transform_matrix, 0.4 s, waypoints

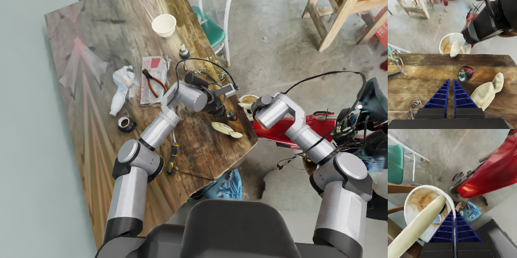R 542 -203 -57, 40 -6 -91, -63 -74 -23, 5. L 539 -34 33, 23 -51 -83, -92 -40 -1, 13. Camera 150 1 862, 33 12 -94, 4 -99 -11
right matrix: 0.662 -0.630 0.405 0.542 -0.670 -0.741 -0.058 -0.203 0.336 -0.233 -0.913 -0.057; gripper: 0.005
left matrix: 0.325 -0.917 0.232 0.539 -0.759 -0.399 -0.514 -0.034 0.564 -0.009 -0.826 0.033; gripper: 0.013

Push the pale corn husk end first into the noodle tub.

right matrix: 0.662 -0.630 0.405 0.542 -0.669 -0.741 -0.058 -0.203 0.336 -0.233 -0.913 -0.057; gripper: 0.001
left matrix: 0.327 -0.916 0.233 0.539 -0.756 -0.402 -0.516 -0.030 0.566 -0.007 -0.824 0.044; gripper: 0.012
